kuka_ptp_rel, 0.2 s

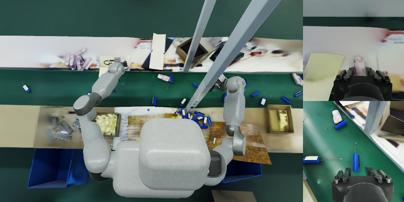R joints 138 -52 -151 72 -22 -25 -78, 554 -354 49, 31 40 -86, 81 -58 3, 42. L joints 4 -63 45 -46 -85 24 -24, 757 261 25, 68 4 -74, 6 -100 0, 35. Camera 16 6 1336, 30 1 -95, 2 -100 -1

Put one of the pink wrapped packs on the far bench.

R: GRIP(41.8)
L: PTP_REL {A1 0.09, A2 -0.44, A3 0.18, A4 1.04, A5 0.25, A6 -0.37, A7 0.67}
L: GRIP(18.5)
